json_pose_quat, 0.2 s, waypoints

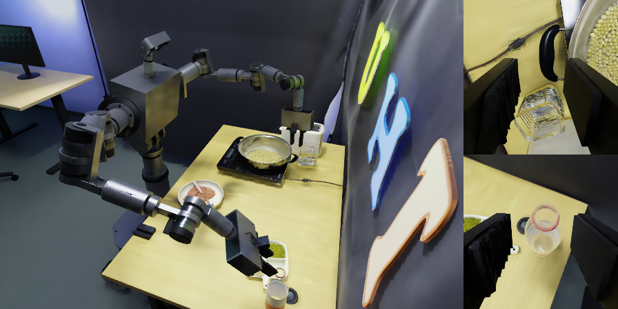R 642 -533 259, 58 25 -78, 40 -92 1, 46. L 608 179 222, 11 -8 -99, -96 24 -12, 34. Camera 705 -1009 939, -28 78 -56, 94 34 0
{"right": {"position": [0.642, -0.533, 0.259], "rotation": [0.066, -0.923, -0.193, -0.328], "gripper": 0.046}, "left": {"position": [0.608, 0.179, 0.222], "rotation": [0.018, -0.612, 0.788, -0.063], "gripper": 0.034}}

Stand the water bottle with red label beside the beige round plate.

{"right": {"position": [0.648, -0.531, 0.250], "rotation": [0.065, -0.923, -0.190, -0.327]}, "left": {"gripper": 0.032}}
